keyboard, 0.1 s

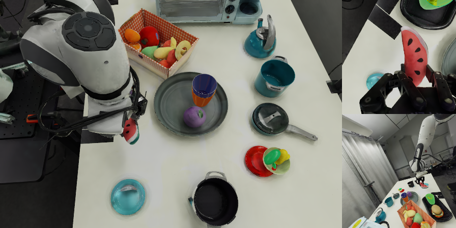R -122 563 246, -3 100 1, 75 1 66, 45. Camera 692, 0 89 45, 100 0 0

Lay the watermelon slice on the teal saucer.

> f3 s11 i1 j1 x39
